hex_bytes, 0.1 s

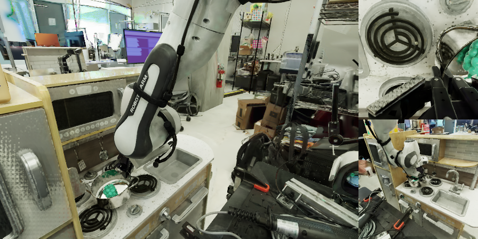R -174 432 542, -21 96 16, -61 0 -79, 5. Camera 529, 1 37 93, 100 -3 0

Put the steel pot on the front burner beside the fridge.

8238947F98117FC85EFFF
